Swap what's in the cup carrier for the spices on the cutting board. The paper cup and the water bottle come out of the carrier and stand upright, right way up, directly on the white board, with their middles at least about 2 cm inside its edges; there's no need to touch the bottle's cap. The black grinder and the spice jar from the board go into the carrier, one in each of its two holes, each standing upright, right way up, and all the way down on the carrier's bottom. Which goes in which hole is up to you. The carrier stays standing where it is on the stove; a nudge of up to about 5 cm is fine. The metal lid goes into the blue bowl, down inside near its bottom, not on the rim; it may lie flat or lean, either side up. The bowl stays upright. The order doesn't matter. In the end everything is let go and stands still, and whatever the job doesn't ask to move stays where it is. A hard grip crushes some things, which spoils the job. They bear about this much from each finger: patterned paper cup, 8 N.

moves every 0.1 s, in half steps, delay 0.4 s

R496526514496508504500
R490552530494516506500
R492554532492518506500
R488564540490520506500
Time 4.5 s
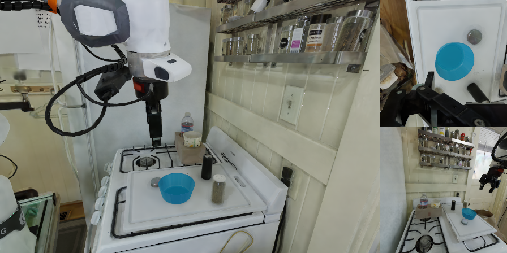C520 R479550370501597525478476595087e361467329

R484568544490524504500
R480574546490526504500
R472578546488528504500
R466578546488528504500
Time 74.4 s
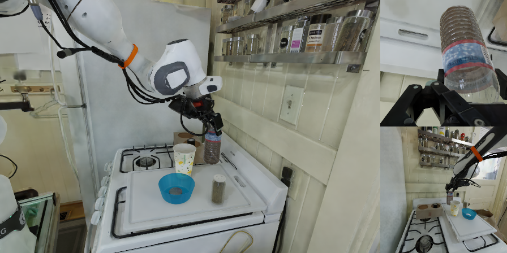C520 R526567426541589522452501588063e406468356

R526518506504496492490
R526518508504496492490
R524518508504496492490
R526520508504496492490
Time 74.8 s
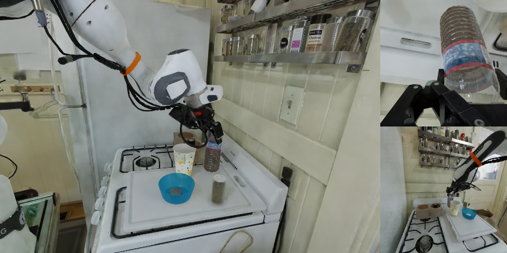C520 R527573423541589522453500588063e408469357

R526520508504496492490
R526514508504496494490
R526508508504496494490
R524504506504496494490
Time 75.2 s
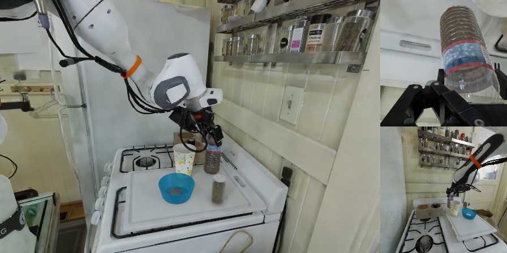C520 R527576423541588522453500588063e410470358

R524504506504496494490
R524504506504496494490
R524504506504496494490
R522504506502496494490
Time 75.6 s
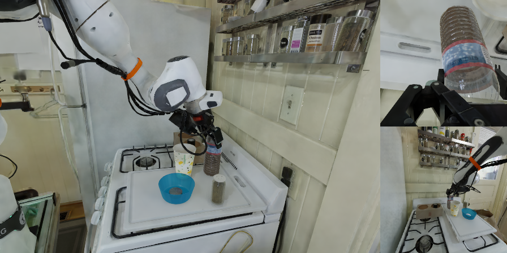C520 R527578424541588522453500588063e411470358

R518504506
R512504506
R508504504
R504504502
R502504500
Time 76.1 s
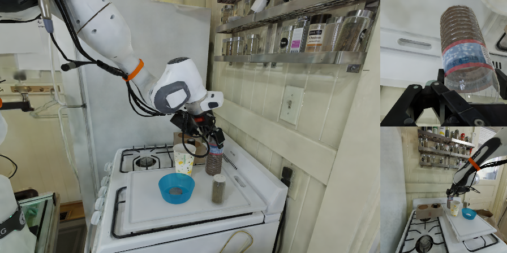C520 R529578424543587524452500588063e411471358

R500504500
R498504500
R498504498
R496504498
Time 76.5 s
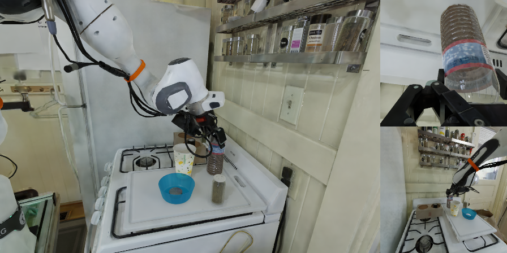C520 R530578424544587525451500587062e412471359

R496504498500502500524
R496504498500502500524
R496504498500502500524
R496502500500500500518
R496496502500500500509
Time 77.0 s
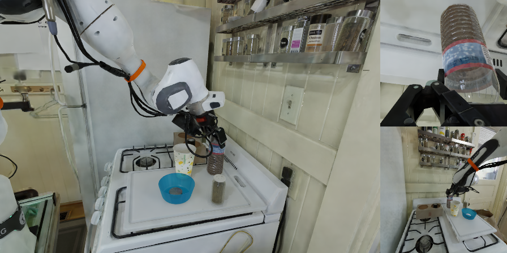C520 R530578425544587525451500587062e413471359

R496494502
R496494502
R498494502
R498494500
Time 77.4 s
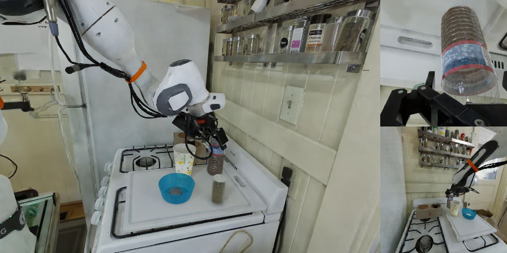C520 R530579424543587524451500587086e413472359

R498494498
R498494498
R498496498
R498498498
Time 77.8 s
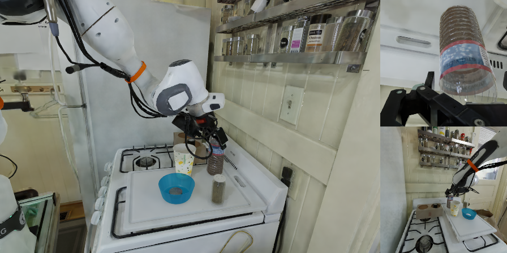C520 R530579425543587524451500587086e413472359

R484468490
R472436484498500502500
R456414462492496508500
R442404440484492514500
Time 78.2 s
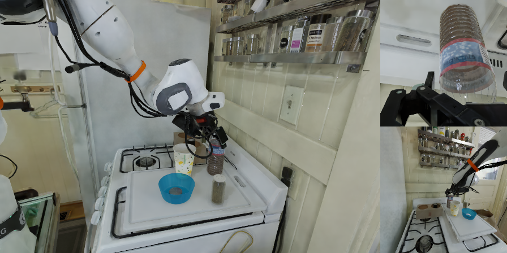C520 R530578425544587525451500587086e412471359

R445440418482492518500
R457482404482492518500
R469518406484494516500
R481546410486494516500
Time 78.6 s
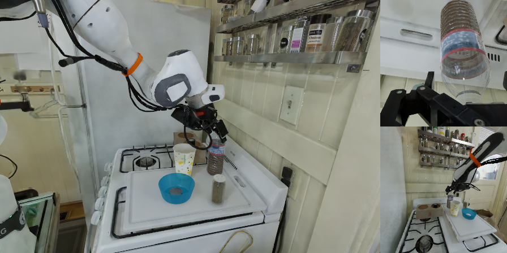C520 R529570423543587524451501587086e408469357

R489558414488494518500
R495558414488494520500
R500546434492494516500
R508546436494494518500
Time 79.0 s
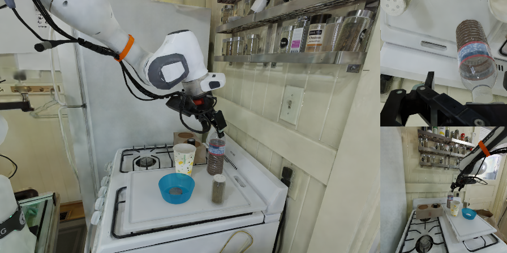C520 R524564410537591517450504587086e400466351

R510546438496494518500
R514546438496494520500
R520540444496494518500
R518530466498494514500
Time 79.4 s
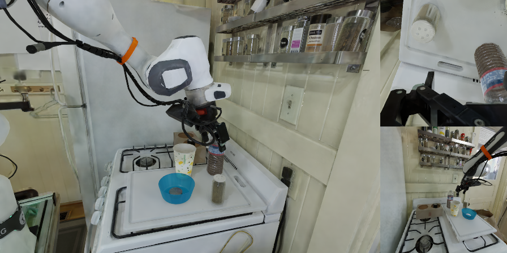C520 R523571398530595512450506586086e401466350

R518530478500494512479
R514530486500494512479
R512530486500494512482
R512528486502494512492
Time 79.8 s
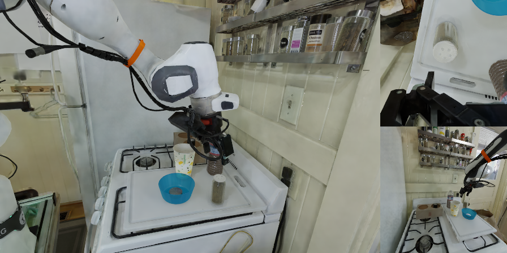C520 R524576387524597509449504586086e404467350

R512526488502494510500
R512524490502494510500
R510522490502494510500
R510522492502494510500
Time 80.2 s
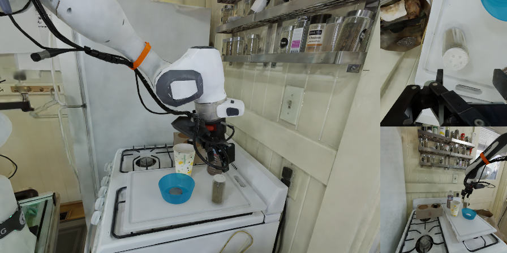C520 R525579384520598508449504586065e407468350

R510520494502494508500
R508516496502494508500
R508512500502494506500
R506508502502494506500
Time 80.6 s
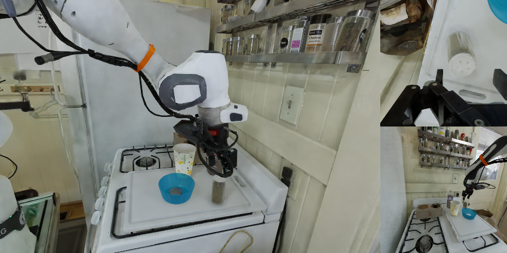C520 R526582382518598508448503586066e409469350

R506506504502494506500
R504506504502494506500
R504508504502494506500
R506508502502496504500
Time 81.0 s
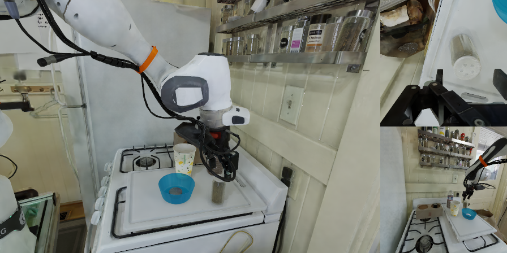C520 R527583381517598508448502585066e411469351

R506506502
R502504504
R500500504
R498498504
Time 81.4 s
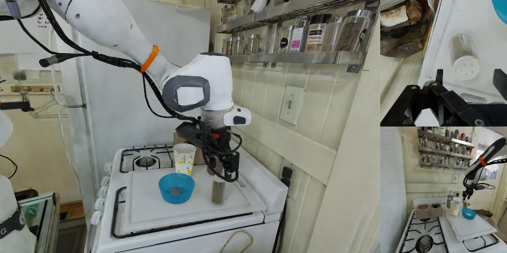C520 R527583381515598508447501585066e411469351

R498498502
hold
hold
hold
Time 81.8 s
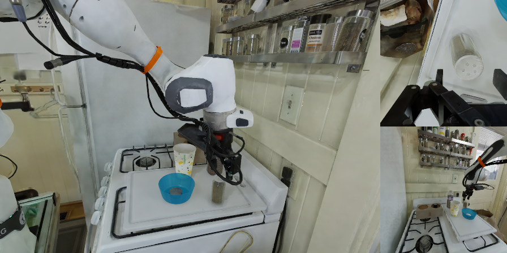C520 R528584381514599509446500584066e413470351

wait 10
R498510502
R500520504
R500526504
R504530504
R508530504
R510532504
R512528504
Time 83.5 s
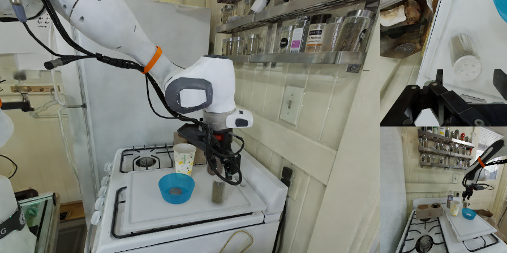C520 R527585381514599509446500584066e413470351

R512526504
R512524504
R512520504502500496460
R510516504502500496460
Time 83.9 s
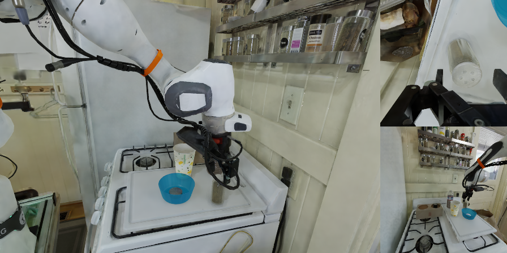C520 R526588381513599509446499584066e414471351

R510512502500500496460
R510510502500498494460
R510510502500498494460
R510510502500498494460
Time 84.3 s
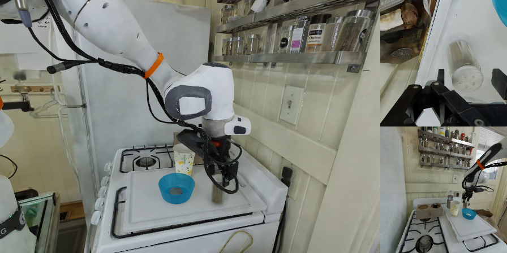C520 R526590381512599509446499584058e415471352

R510510502500498496460
R510510500500498496460
R508510500
R506510500
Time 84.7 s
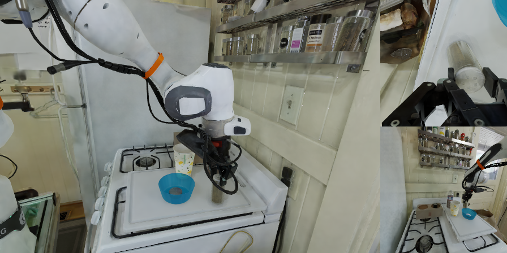C520 R526590381512599509446499584040e415471352

R504510500
R502510500
R502510500
R502510500
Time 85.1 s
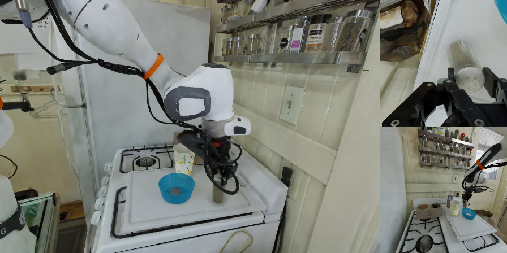C520 R527590382514599509446500584040e415471352

R502486500500502500490
R500462500500504500490
R496418510500508500490
R492376518500512500490
R476346540498512502490
R458334556498510504490
R460374544496508504490
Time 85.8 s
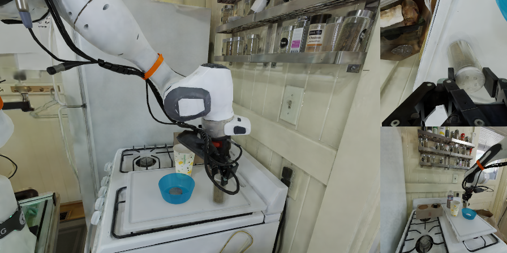C520 R527589382515598509446500584040e414471352

R450392554496506504490
R446404564494506506490
R445416572494504506490
R445422576492502504490
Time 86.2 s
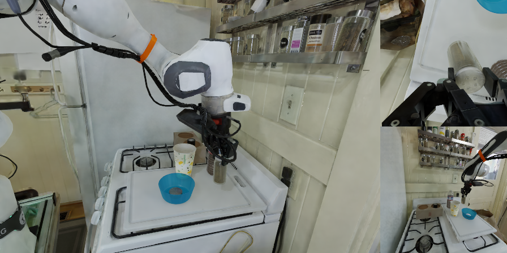C520 R526573388516598511448499585040e408468351

R447428570492502504490
R460444542492504504490
R462450540494504502490
R462452544494504502490
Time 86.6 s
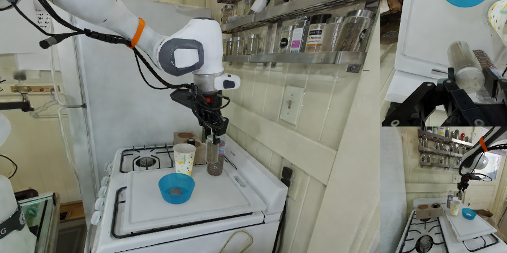C520 R520562400515598512447498585040e402466351

R456450556492502502490
R462454542492502502490
R464456548492502502490
R466458552492502502490
